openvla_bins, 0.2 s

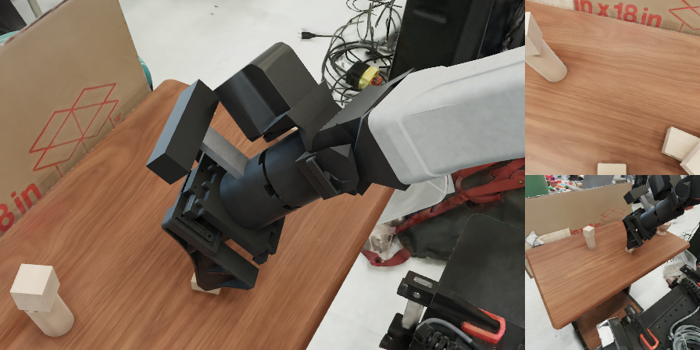R -44 82 661, -67 39 63, 22 -71 67, 57. Camera 572, 0 -69 -72

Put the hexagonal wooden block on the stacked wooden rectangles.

128 129 128 129 129 128 197
